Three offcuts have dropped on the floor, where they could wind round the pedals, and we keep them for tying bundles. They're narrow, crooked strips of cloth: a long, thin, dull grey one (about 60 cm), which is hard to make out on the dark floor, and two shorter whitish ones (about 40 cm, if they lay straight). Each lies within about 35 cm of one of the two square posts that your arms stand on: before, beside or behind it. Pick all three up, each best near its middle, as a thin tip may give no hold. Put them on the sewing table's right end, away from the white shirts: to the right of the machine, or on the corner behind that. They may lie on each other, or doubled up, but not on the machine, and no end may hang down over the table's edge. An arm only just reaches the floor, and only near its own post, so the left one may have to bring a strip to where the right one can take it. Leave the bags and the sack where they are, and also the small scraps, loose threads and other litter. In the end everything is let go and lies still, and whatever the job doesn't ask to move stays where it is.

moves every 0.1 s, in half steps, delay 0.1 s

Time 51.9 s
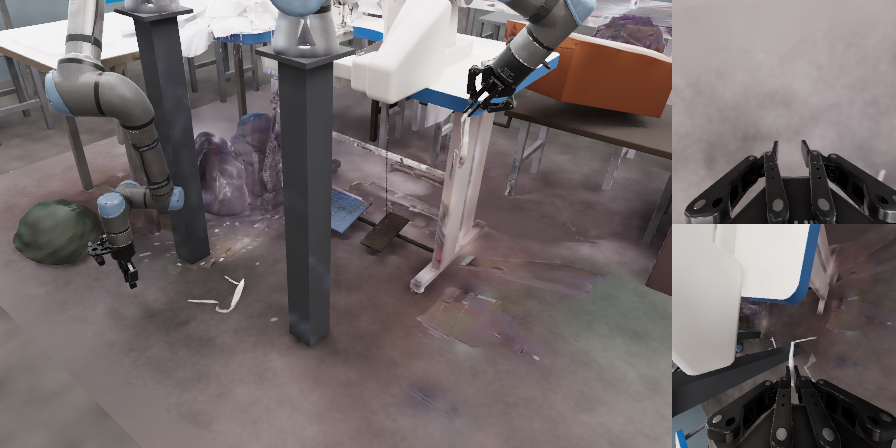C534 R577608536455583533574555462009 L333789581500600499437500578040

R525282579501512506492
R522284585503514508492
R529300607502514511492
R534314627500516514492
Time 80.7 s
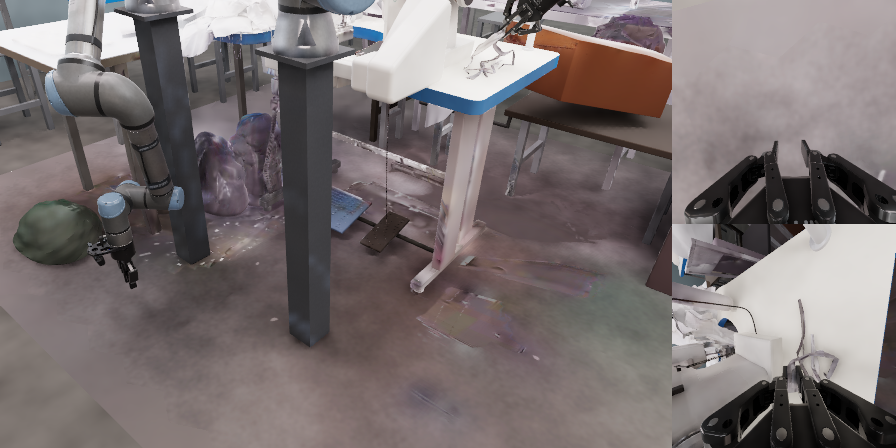C534 R621597642448577538559564452017 L333789581500600499437500578040

R551556579
R545544569
R541536562
R533526553
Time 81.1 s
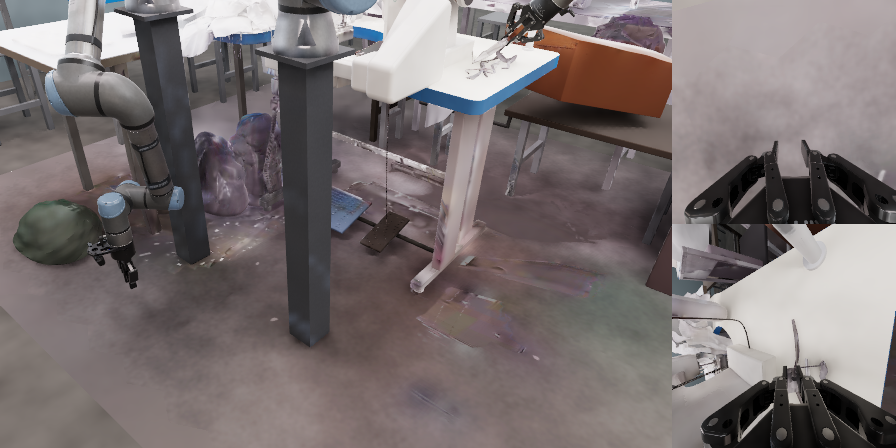C534 R627604651449577539559564452017 L333789581500600499437500578040

R527520544
R521516534
R516512525
R509508518
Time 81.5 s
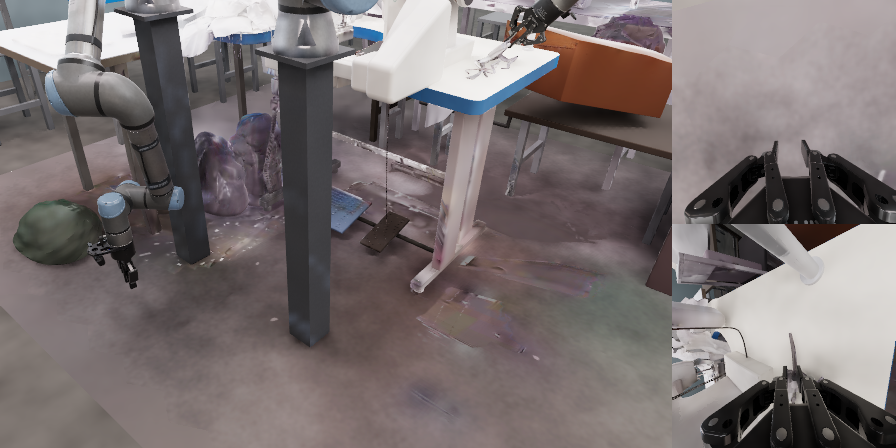C534 R631606655449577539559564452017 L333789581500600499437500578040

R505504511
R503502508
R500502504
R499500503
